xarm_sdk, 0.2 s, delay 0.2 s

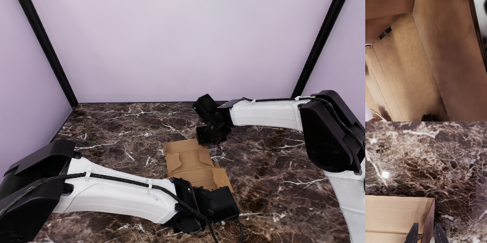R 433 -87 29, 43 11 -89, 18 -98 -4, 19. L 194 -36 14, 59 -12 -79, -77 19 -61, 0. Camera -87 1 580, 76 0 -65, 0 -100 -1
right.set_servo_cartesian([432.9, -86.9, 28.9, -177.7, -26.6, 9.6])
right.set_gripper_position(179)
left.set_servo_cartesian([193.8, -36.5, 14.3, -142.7, 1.1, -102.7])
left.set_gripper_position(0)

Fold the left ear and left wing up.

right.set_servo_cartesian([425.9, -92.2, 50.0, -177.7, -27.2, 9.1])
right.set_gripper_position(225)
left.set_servo_cartesian([195.6, -35.6, 9.4, -143.3, 1.4, -102.5])
